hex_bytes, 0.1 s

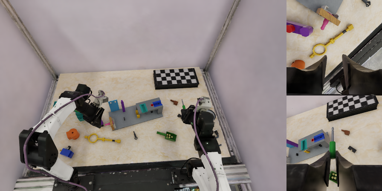R 214 765 427, -15 29 94, 94 33 5, 13. L -251 838 386, 44 90 4, 73 -33 -60, 39. Camera 983, 0 83 56, 100 0 0

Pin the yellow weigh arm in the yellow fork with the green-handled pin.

7FB8017F980480680AFFF76D78C7FB8037D38EC8F2
